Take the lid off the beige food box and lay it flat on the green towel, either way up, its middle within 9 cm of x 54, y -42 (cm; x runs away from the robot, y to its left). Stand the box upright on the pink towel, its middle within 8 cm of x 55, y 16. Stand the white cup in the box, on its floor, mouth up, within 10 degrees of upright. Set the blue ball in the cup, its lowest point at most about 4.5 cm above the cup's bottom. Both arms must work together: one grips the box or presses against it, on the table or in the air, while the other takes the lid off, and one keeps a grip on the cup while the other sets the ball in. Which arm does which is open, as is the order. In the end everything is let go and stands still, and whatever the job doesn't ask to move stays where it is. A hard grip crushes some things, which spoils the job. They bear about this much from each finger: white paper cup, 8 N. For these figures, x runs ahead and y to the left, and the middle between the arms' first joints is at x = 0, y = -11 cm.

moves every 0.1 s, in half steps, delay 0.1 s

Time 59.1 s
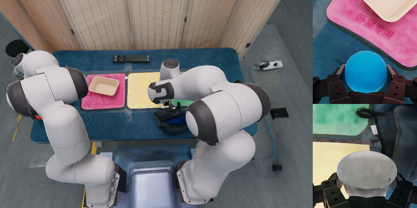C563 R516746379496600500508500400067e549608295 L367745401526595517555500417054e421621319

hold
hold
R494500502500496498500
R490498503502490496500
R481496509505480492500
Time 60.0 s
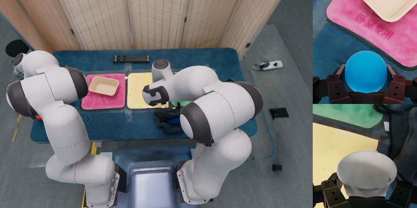C563 R509744381504600504532503405067e544608295 L367745401526595517555500417054e421621319

R469494514507466489500
R471494514507466489500
R469494514507466489500
R469494514507466489500
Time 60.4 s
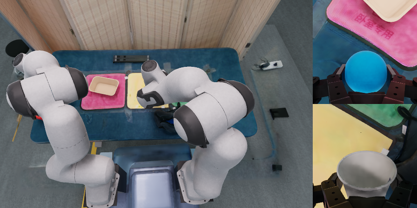C563 R502743383510599511556504417067e540609295 L367745401526595517555500417054e421621319

R469494516507466489500
R467494513507466489500
R469494514507466489500
R469494516509466489500
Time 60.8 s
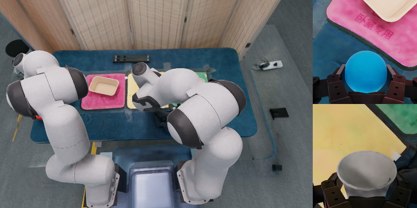C563 R495742385514597519576502435067e535610295 L367745401526595517555500417054e421621319

R467494515511466491500
R463496515512468495500
R463496517512468497500
R463496517514466497500
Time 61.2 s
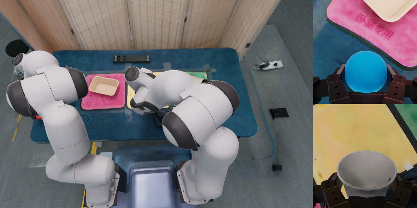C563 R487740388513594531590502456067e532611294 L367745401526595517555500417054e421621319

R461498517516466497500
R461498517516466497500
R463498517514468499500
R462496519514468499500e485508509
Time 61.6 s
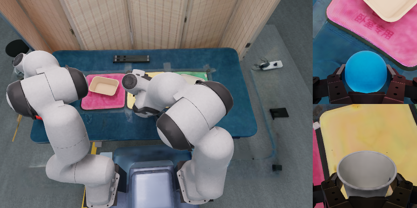C563 R478740391505590543598503481067e528612295 L367745401526595517555500417054e421621319

R460494519516466499500e481510509
R462498519516466499500
R459498517516466499500
R459498517516468499500
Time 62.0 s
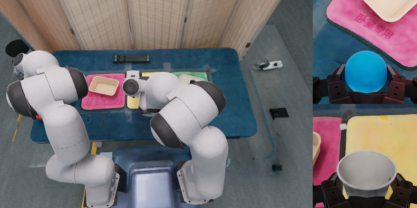C563 R470739395493585553600503508067e523615296 L367745401526595517555500417054e421621319

R459494517516468499500
R459496517514466501500
R456496519514466503500
R454498518516468505500
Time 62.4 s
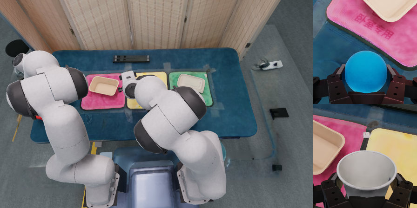C563 R461738397479579558594501533067e510622293 L367745401526595517555500417054e421621319

R452500518515468507500
R451500516513466511500
R456498523513466511500e525498568
R458492525513466511500 L508490501
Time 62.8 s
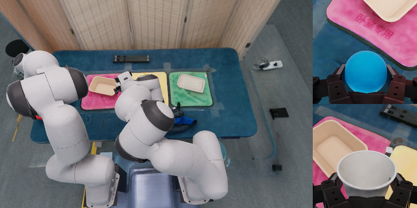C563 R450738400460572558583502555067e495635293 L367745401526595517555500417054e422621318

R450494518513464513500e625452641 L514482503
R451498516513466511500e627476643 L530464504
R448492520515464513500e631496645 L540452505
R442476523519464516500e639510644 L548444508
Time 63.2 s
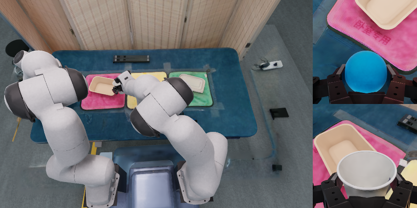C563 R445741402449568553574503568067e507630309 L370741402526595517555500417054e422619316

R440466527519462518500e638524635 L546446508
R437460529521462518500e626536625 L542452505
R439460533518464520500e610548609 L542452505
R441466535516466519500e590560598 L546450506
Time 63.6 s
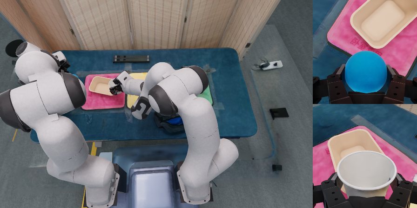C563 R436741403435561545558501582067e523634329 L381728404526595518555500417054e424613305

R452482528511472517500e570566580 L548450508
R457508517505476512500 L552462508
R451508508505474512500 L555472510
R452504518505474514500 L563490513
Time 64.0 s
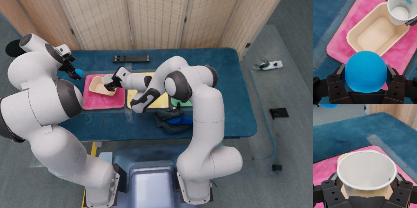C563 R426739407420549534539501592067e538648345 L392719406526595517555500417054e425610298

R460506525505474512500 L565498515
R461508517503476512500e610674559 L561510515
R463506517503482510500e650742536 L551512514
R474498522503486508500e623710512 L535512511
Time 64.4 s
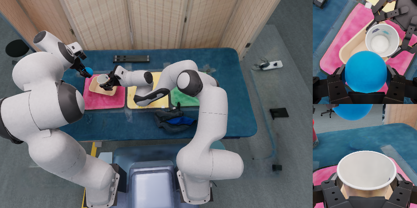C563 R417742408412542521523501597067e551672355 L405718408526595517555500417054e426609296

R484484521505488510500e585656497 L527514510
R493478517503490508500e541586491 L523516510
R491492507502494504500 L521514510
R490502499502496502500 L517512509
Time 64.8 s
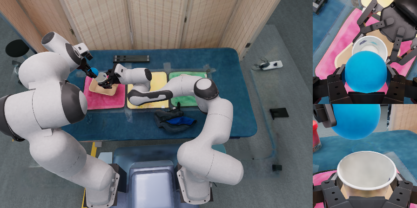C563 R414741411408537515517500599067e565698356 L411721410526595517555500417054e428610297

R492500503 L511510507
R498502506500496502500e496496502 L511510507
R500498504e496480504 L509506507
L505508506
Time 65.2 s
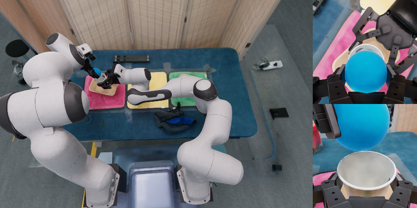C563 R413741411408536513514500599067e564700356 L414723411526595517555500417054e429610298

L505510506
R502504502 L505514506
L506510504
Re496488502 L500504504
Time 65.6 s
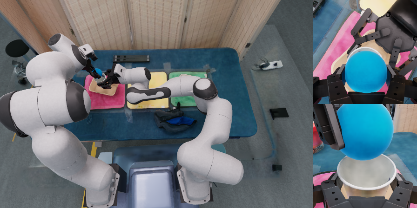C563 R413741411408536513514500599067e564698356 L415724411526595517556500417054e429610299

Re496488502
hold
hold
hold
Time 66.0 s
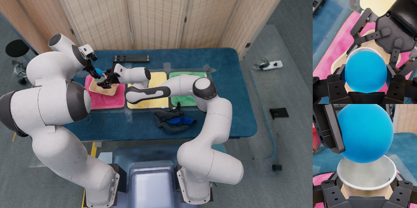C563 R413741411407536513514500599067e564697356 L415725411526595517556500417054e430611300

hold
hold
hold
hold
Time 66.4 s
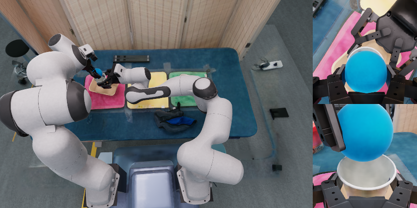C563 R413741412407536513514500599067e564697356 L415725411526595517556500417054e430611300

hold
hold
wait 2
L502510500
L504518502
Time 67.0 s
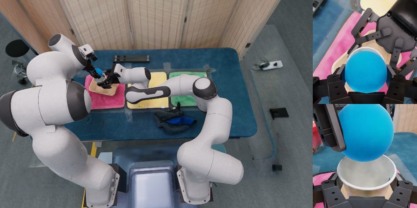C563 R413741412407536513514500599067e564697356 L415725412526595517556500417054e430611300

L504516502
L502512502
L502510502
L502514502
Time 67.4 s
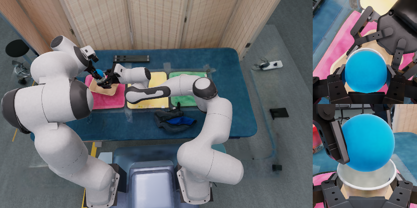C563 R413741412407536513514500599067e564697356 L416728412526595517556500417054e430611302

L504516502
L502512502
L498512500
L498506500
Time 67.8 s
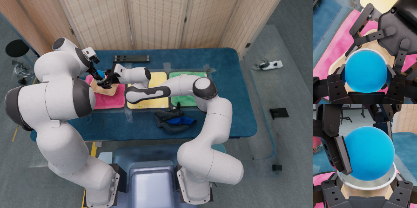C563 R413741412407536513514500599067e564697356 L416731412526595517556500417054e431612304

hold
hold
hold
hold
L502500498500500500521
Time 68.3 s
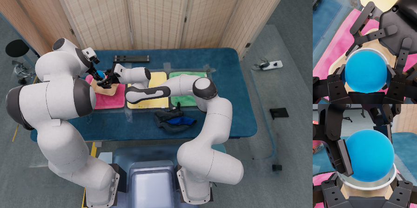C563 R413741412407536513514500599067e564697356 L416732413526595517555500417054e431613304

L502500498500500500521
L500500498500500500518
L500498500500500500510
hold
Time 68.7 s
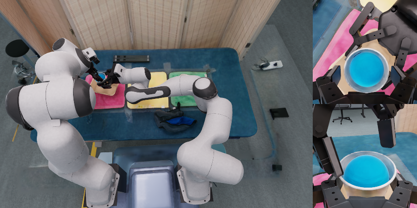C563 R413741412407536513514500599067e564697356 L416732412526595517555500417074e431612304

hold
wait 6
L496486498
L492470495
R500506500 L477452490
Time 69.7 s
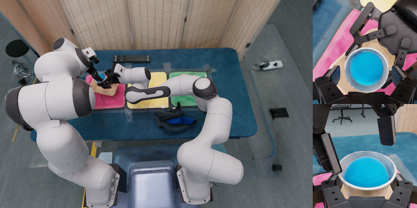C563 R413741412407536513514500599067e564696356 L416730412526595517555500417075e431612303

R500514500e494494502 L465448485
R500526500e492502499 L453456482
R498530498 L449464484
R500518498 L471484492
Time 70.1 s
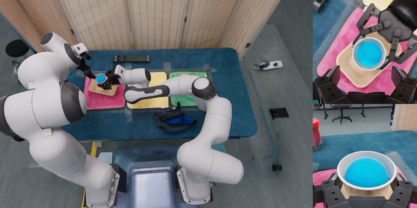C563 R413745411408536513514500599067e563697357 L408720409526595518556500417075e427610297

R502518502 L472488494
R500520502 L472488494
R500524502 L460484493
R500516500 L476488494
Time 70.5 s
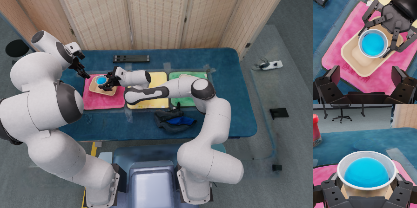C563 R413749411408536513514500599067e562699356 L401717408526595517556500417075e425609295

R498514500e494500500 L486494497
R498514500e494498502 L486496497
R498516500 L480492496
R500512500 L484492497
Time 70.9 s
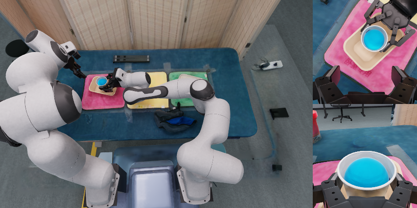C563 R413752411408536513514500599067e562701356 L397715406526595517556500417075e424609294

R502512502 L488494497
R500512500 L488496497
R500512500 L492496499
R500512500
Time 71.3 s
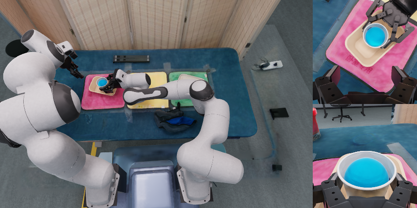C563 R413754411408536513514500599067e561702356 L394714406526595517556500417075e424609294

R500508500
hold
hold
hold
R500500500500500500509
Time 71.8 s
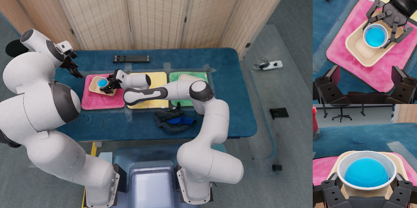C563 R413755411408536513514500599067e561703356 L394714406526595517555500417075e424609294

R500500500500500500509
R500500500500500500506
hold
hold
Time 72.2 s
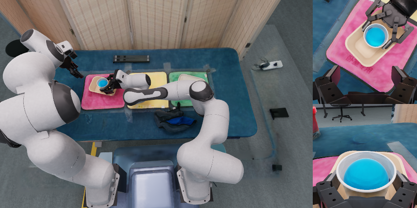C563 R413755411408536513514500599076e562703356 L394714406526595517555500417075e424609294

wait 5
R506498500
R510494499
R524488496
R535482491
R547472492e546456502
R551464490e548450500
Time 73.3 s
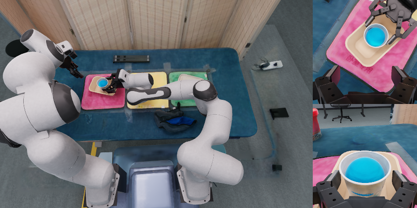C563 R418752411407535513514500599076e567701355 L394714406526595517555500417075e424609294

R549458488
R549456488
R549460490
R547456490
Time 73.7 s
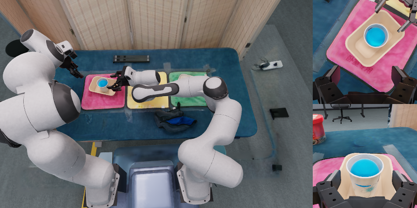C563 R427745410407535513514500599076e576693355 L394714406526595517555500417075e424609294

R539464489
R533470491
R517488493
R504498496
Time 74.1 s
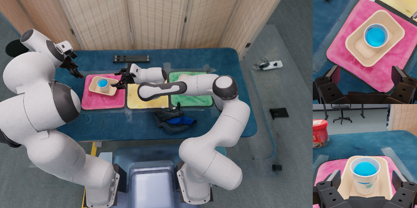C563 R436736409407535513514500599076e584687352 L394714406526595517555500417075e424609294

R498504498
hold
hold
hold
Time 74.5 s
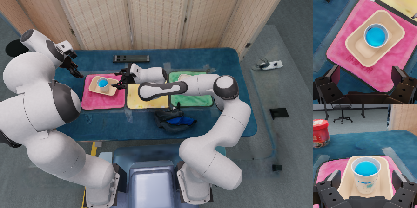C563 R436736408407535513514500599076e585686352 L394714406526595517555500417075e424609294

hold
hold
hold
hold
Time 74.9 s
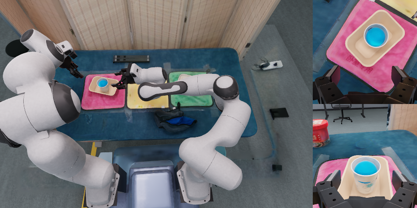C563 R436736408407536513514500599076e585686352 L394714406526595517555500417075e424609294

hold
hold
hold
hold
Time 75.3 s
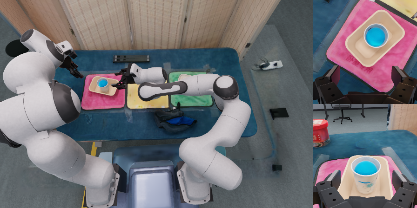C563 R436736408407536513514500599076e585686352 L394714406526595517555500417075e424609294

hold
hold
hold
hold
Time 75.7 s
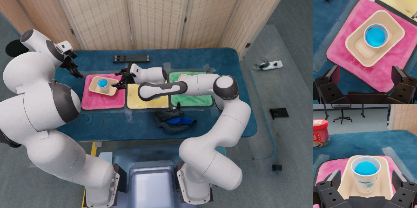C563 R436736408407536513514500599076e585686352 L394714406526595517555500417075e424609294

done
